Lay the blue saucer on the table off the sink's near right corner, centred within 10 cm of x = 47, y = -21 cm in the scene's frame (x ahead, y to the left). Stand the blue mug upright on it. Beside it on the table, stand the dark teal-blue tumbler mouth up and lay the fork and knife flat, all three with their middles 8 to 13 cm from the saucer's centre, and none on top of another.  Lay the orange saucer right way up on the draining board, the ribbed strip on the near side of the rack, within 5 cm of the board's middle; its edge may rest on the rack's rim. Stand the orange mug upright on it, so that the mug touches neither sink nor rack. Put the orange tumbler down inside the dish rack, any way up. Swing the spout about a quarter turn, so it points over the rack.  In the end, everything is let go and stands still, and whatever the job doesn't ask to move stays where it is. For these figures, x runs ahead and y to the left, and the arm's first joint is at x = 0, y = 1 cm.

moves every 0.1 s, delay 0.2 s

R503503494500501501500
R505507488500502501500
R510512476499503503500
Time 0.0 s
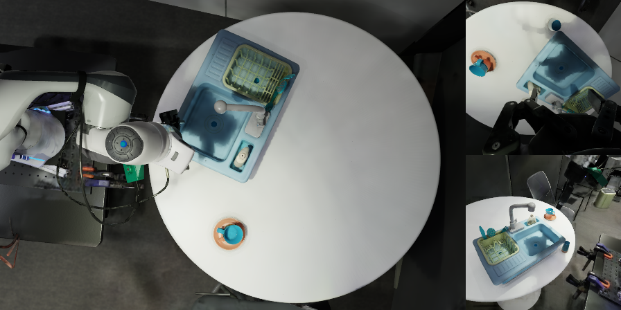C585 R469813286524596513479492598084e346704292

R516516465499505503500
R522518456498505504500
R526519451497505504500
R527518452497504504500
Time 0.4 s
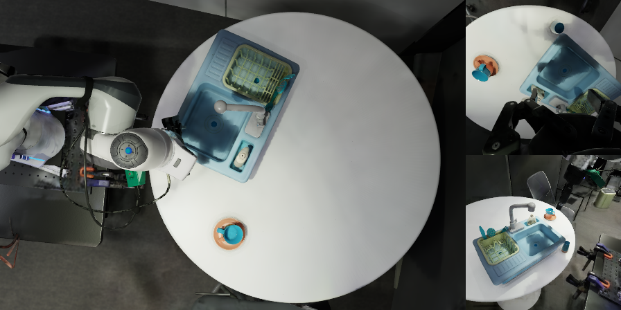C585 R470817280521597512484492598084e351704292

R528518452497504504500
R528518452498504504500
R527517452498503504500
R527518452498503504500
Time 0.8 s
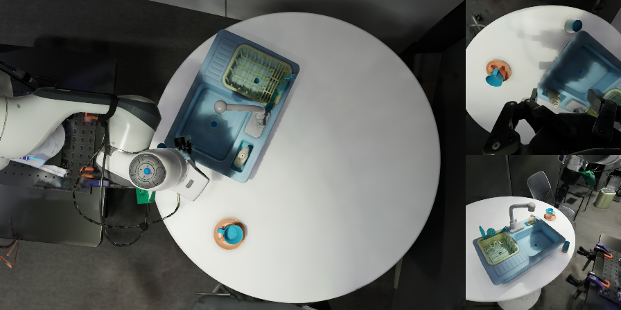C585 R476822268518598508490493599084e362705291

R527518452499504504500
R526518454499504504500
R526518454500504505500
R525519454500503505500
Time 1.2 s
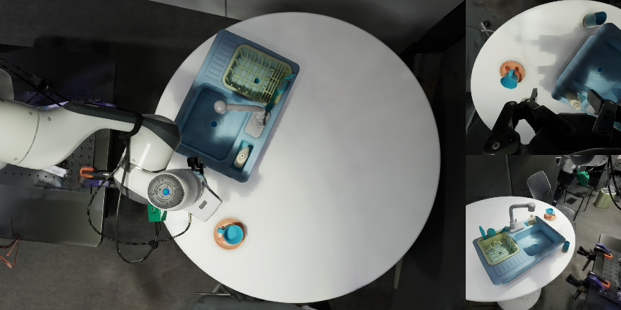C585 R481828255515599505495496600084e375707290

R525518454500503505500
R525520454500503505500
R525522455500504505500
R525522456500504505500
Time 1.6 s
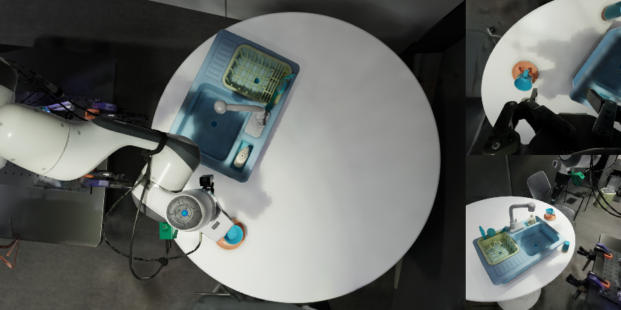C585 R486833242510599503500497600084e387712287

R525525457500504505500
R524526459500504505500
R522526463500503504500
R518519473500502503500
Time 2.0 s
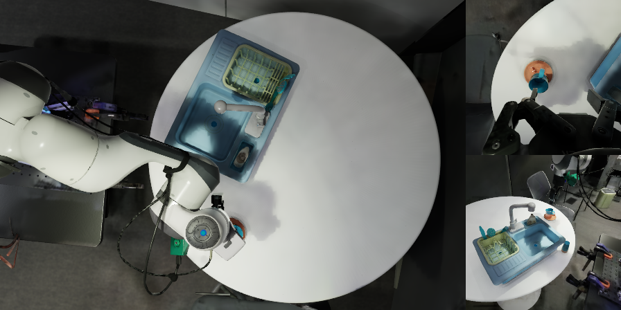C585 R491841231506600502505498600084e398718284

R515517479500502503500
R513515484501502502500
R512513486501502502500
R510512487501503502500
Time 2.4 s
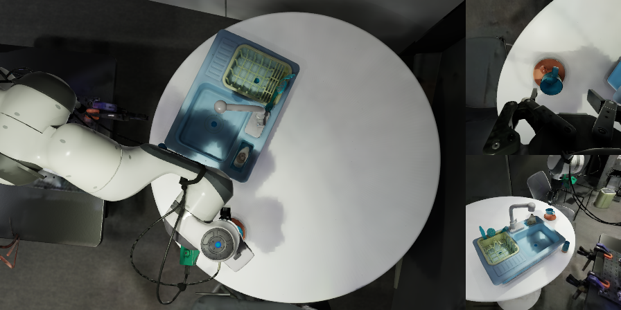C585 R494847224503600500507500600084e405724282

R509510488501503502500
R507506491
R506505493
R506505494501503501500
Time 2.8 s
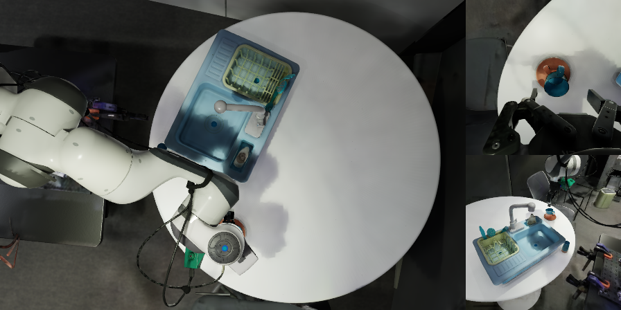C585 R496851222501600500508500600084e409727281

R505506495501503501500
R505507495501503501500
R505506495501503501500
R505503495501503500500
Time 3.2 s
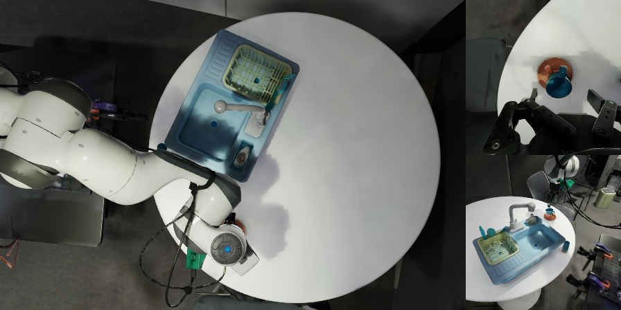C585 R496853221500600499509501600084e410729280

R505501496501503500500
R505499496501503500500
R505498496501503500500
R505498496
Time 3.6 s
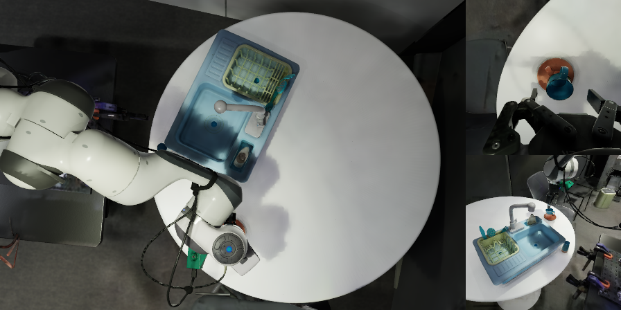C585 R496855221499600499509501600084e411730280

R503498497
R502499498
hold
hold
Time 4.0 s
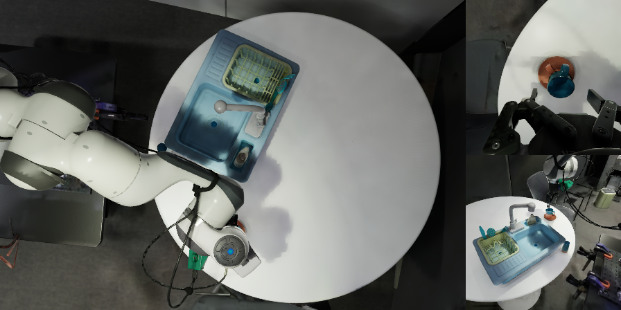C585 R497854220500600500511500599084e412731280

hold
hold
hold
hold
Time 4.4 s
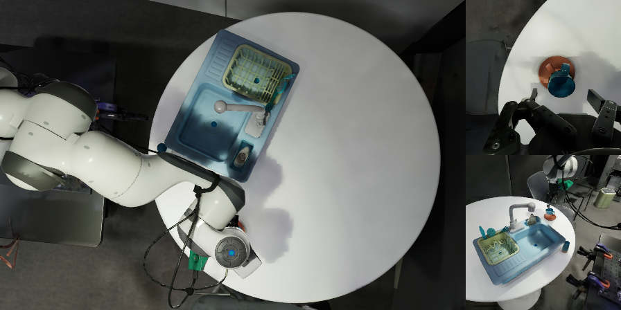C585 R497854220499600500512500599084e413731280

R500507502
R501515503
R502524504
R503530504
R506528503
R507525502
R507521501499499498500
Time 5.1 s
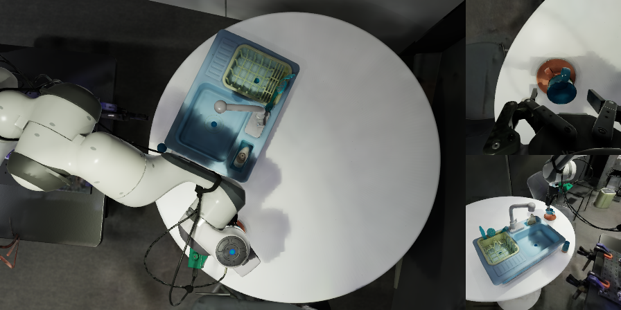C585 R496861221497600501513499599084e415734279

R507517500499499497500
R507514500499499497500
R506511500499498497500
R506510500499498497500
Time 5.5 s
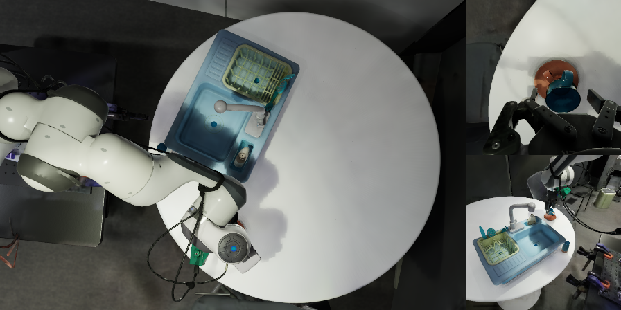C585 R497867222497600501513500599084e417737279

R506510499499498497500
R506511499500498497500
R505509499500498497500
R505506499500498497500
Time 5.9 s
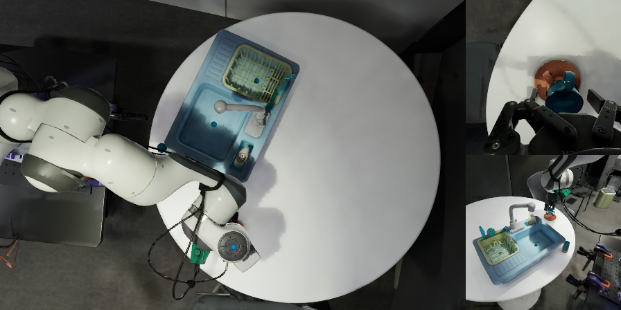C585 R497869222497600500513500599084e418738279

R505503499500498497500
R506502500500498497500
R506501500500498497500
R505501500500498498500
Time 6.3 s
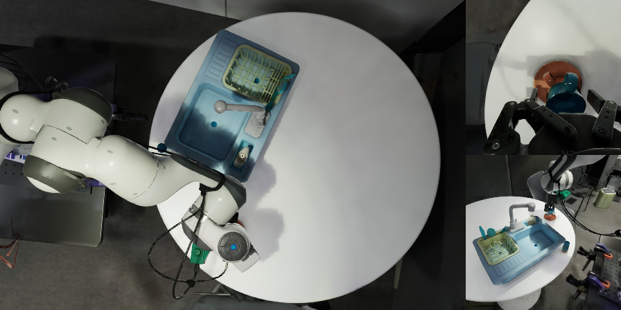C585 R497871221498600500514500599084e418739279

R504501500500498498500
R502501499
hold
hold
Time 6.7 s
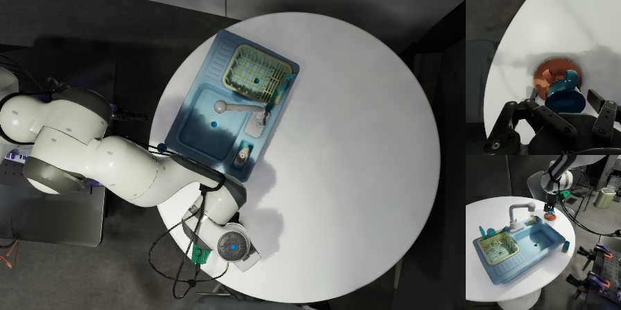C585 R498871221499600500513500599084e418739278

hold
hold
hold
R499500501500500500460
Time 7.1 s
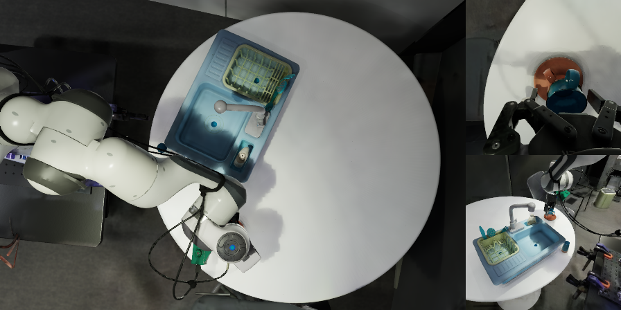C585 R498871221500600500512500599084e418739278

R499500501500500500460
R499500501500500500460
R499500501500500500460
R499500501500500500460
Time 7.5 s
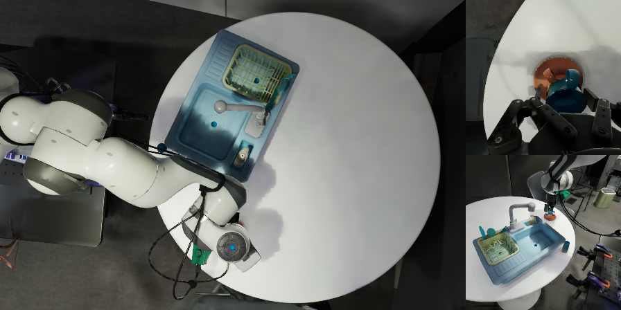C585 R498871221500600501512499599064e418739278

R499500501500500500460
R499500501500500500460
R499500501500500500460
hold
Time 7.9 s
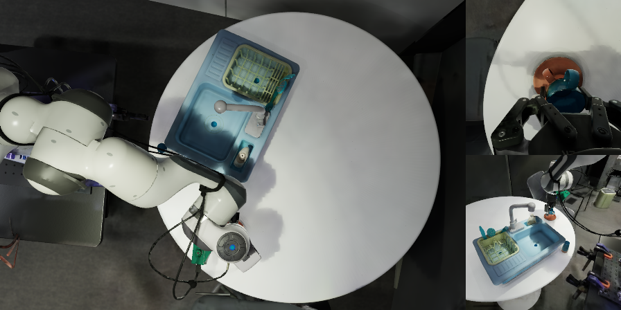C585 R498871221500600501512499599059e418739278

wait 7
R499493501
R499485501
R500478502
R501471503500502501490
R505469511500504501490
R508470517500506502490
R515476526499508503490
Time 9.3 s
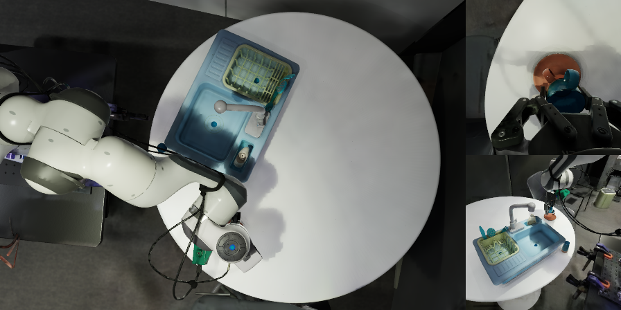C585 R500867222502600501512499599059e417737279

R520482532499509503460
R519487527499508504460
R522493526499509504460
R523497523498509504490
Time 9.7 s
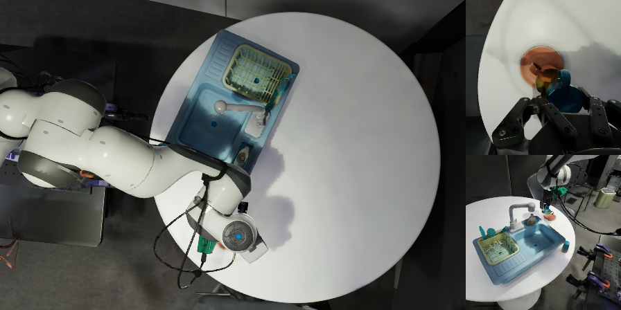C585 R506863232503600502517498598056e417736282

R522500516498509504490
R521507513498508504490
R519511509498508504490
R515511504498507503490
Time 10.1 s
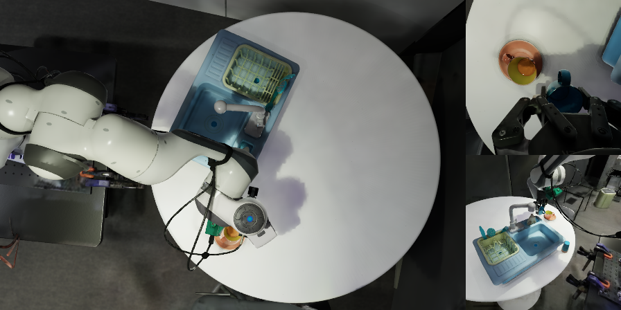C585 R512862241502600502523497597056e418737286

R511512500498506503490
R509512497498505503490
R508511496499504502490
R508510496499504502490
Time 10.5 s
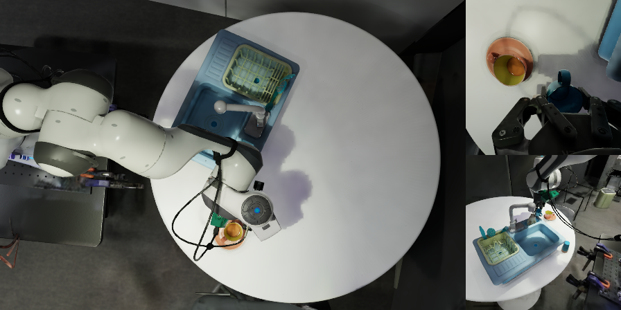C585 R514867243501600501527498596056e421740287

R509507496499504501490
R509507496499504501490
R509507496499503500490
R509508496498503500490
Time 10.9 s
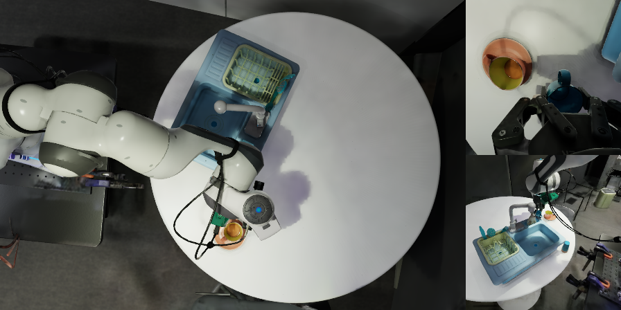C585 R513870243500600501528499596056e422742287

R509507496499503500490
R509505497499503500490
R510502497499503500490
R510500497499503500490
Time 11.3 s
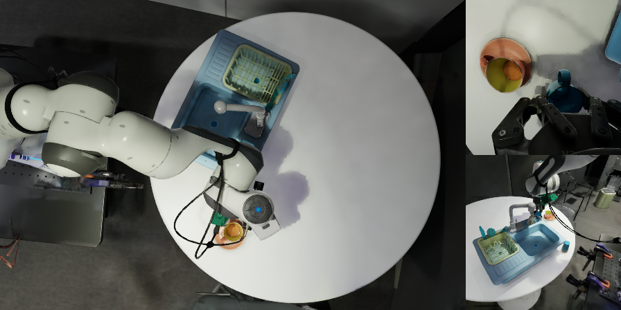C585 R513872243500600501528499596056e423743287

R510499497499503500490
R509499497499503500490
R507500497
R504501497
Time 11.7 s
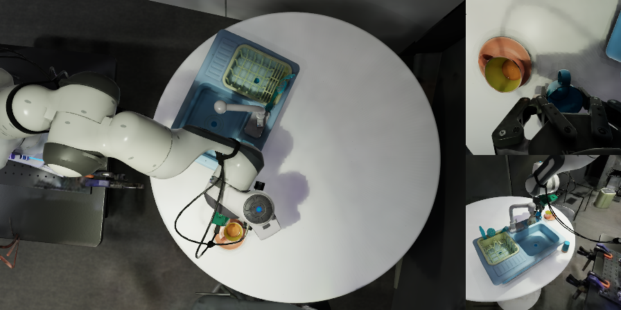C585 R515872243501600501529499596056e423744287

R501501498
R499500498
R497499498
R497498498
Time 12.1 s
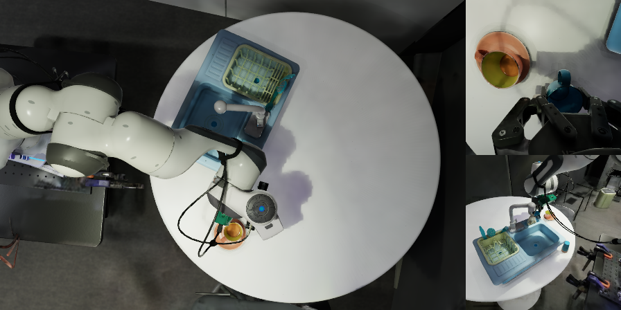C585 R517872243501600500531500595056e424745287

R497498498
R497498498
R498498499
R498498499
